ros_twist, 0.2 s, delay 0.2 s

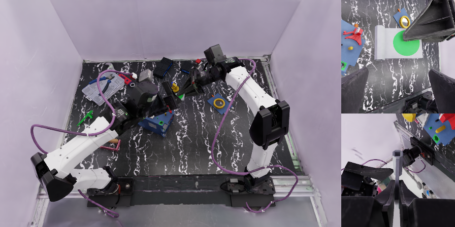R 314 -4 267, -6 86 -51, -23 -51 -83, 5. L 253 43 293, 73 -44 -52, -5 -80 60, 86. Camera -178 29 962, 50 1 -87, -1 -100 -1

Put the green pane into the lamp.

right_twist: {linear: {x: -0.002, y: 0.001, z: 0.001}, angular: {x: 0.00, y: 0.00, z: 0.00}}
right_gripper: {position: 0.000}
left_twist: {linear: {x: -0.002, y: 0.001, z: 0.001}, angular: {x: 0.02, y: -0.02, z: 0.01}}
left_gripper: {position: 0.086}
